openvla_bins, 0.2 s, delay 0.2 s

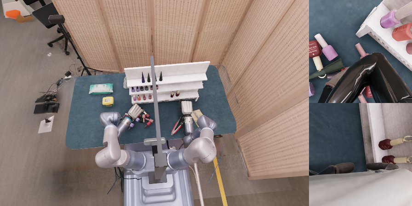R 205 18 1318, -52 -12 85, 3 -99 -12, 22, tips -11 94 114, -30 116 140, -36 77 107, -45 70 82, -59 66 70. L -143 62 1331, 3 2 100, 71 -71 -1, 24, tips -1 91 114, 17 115 144, 21 79 91, 37 76 80, 50 77 62. Camera 1289, 0 -46 -89

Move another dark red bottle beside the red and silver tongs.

128 128 128 128 128 128 71 128 128 128 128 128 128 128 128 128 128 128 128 128 128 128 104 138 129 113 148 114 59 128 128 128 128 128 128 128 128 128 128 128 128 128 128 128
